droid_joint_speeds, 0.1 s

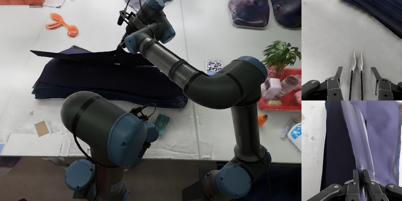R joints -50 -125 -63 -58 120 -38, 632 215 305, -4 61 -79, 99 -8 -11, 9. L joints -119 -109 -152 11 125 -57, 332 139 28, 53 36 -77, 55 -83 0, 44. Camera -110 28 1009, 51 1 -86, 4 -100 1

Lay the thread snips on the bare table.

[0.16, 0.25, -0.78, 0.61, -0.09, 0.15, 1.00, 0.24, 0.74, -0.17, -0.42, -0.08, 0.27, 0.50]
